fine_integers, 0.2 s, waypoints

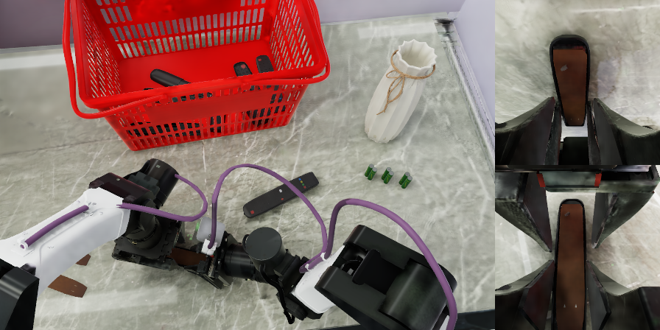R 241 105 18, 24 93 -26, 97 -25 0, 35. L 250 139 26, 0 0 -100, 97 -24 0, 46. Camera 14 0 870, 44 0 -90, -1 -100 0
24138,10509,1783,-16073,-12530,-12280,3468,25036,13907,2556,24745,19275,-6,4647

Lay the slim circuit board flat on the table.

24145,10503,1803,-16059,-12540,-12299,0,25033,13977,2750,24766,19333,-109,4650
